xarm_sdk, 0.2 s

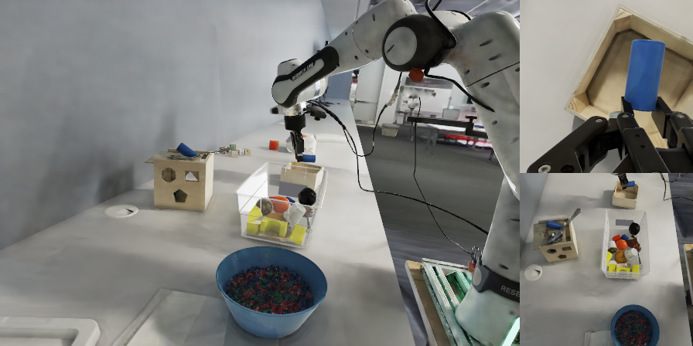R 498 -484 99, -19 -17 -97, -36 93 -10, 25. Camera 355 626 359, 24 -93 -29, -96 -27 8
arm.set_servo_cartesian([497.6, -484.4, 99.4, -174.4, -13.6, -160.2])
arm.set_gripper_position(244)

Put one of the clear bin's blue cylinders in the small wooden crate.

arm.set_servo_cartesian([500.5, -488.7, 99.4, -174.7, -13.7, -160.5])
arm.set_gripper_position(0)
